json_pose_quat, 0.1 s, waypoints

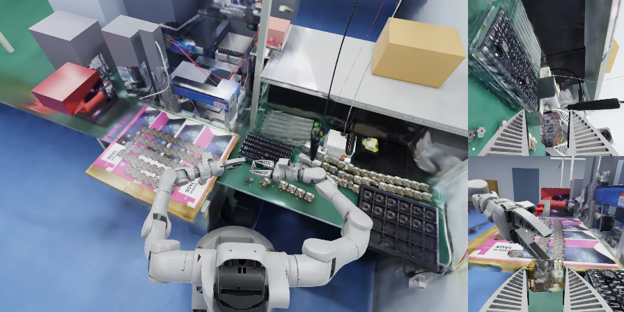R 584 -83 169, 31 90 -29, 95 -32 4, 53. L 604 -8 177, 38 -91 -15, -12 -22 97, 60. Camera -145 30 1332, 57 0 -82, 3 -100 2
{"right": {"position": [0.584, -0.083, 0.169], "rotation": [0.335, -0.647, -0.478, -0.491], "gripper": 0.053}, "left": {"position": [0.604, -0.008, 0.177], "rotation": [0.622, 0.756, 0.076, 0.191], "gripper": 0.060}}

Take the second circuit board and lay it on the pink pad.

{"right": {"position": [0.583, -0.063, 0.170], "rotation": [0.380, -0.612, -0.437, -0.538], "gripper": 0.038}, "left": {"position": [0.580, -0.004, 0.172], "rotation": [0.674, 0.712, 0.125, 0.156], "gripper": 0.062}}
